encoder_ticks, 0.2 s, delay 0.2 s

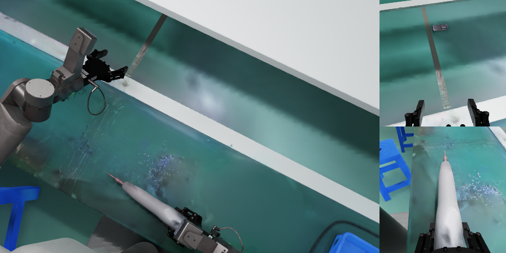R joints -28 46 -11 -128 2 16 54, 205 -56 63, 8 80 -59, 99 -10 -1, 44. L joints 3 39 2 -115 -45 53 8, 500 293 123, 78 -17 -60, -21 -98 1, 70. Camera 238 -84 1019, 21 11 -97, 47 -88 0
1728,2568,1919,592,2074,2234,2660,44,2081,2495,2071,734,1535,2646,2138,70

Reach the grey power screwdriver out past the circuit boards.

1815,2504,1884,600,2064,2327,2628,0,2048,2566,2074,826,1536,2603,2038,70
